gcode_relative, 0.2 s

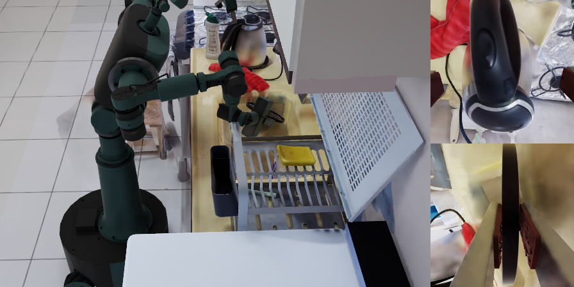R 665 -13 -2, 42 74 -53, -43 -36 -83, 11. L 557 380 237, 24 4 -97, -18 98 0, 85. Base. Head 20 49. Camera 371 -1679 1270, 4 76 -64, 100 -6 0

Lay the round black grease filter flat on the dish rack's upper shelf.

T1 G91 G1 X-0.2 Y-2.3 Z4.4 A-1.1 B0.6 C-0.4 S0.0
T2 G91 G1 X0.0 Y0.0 Z0.0 A0.0 B0.0 C0.0 S86.0
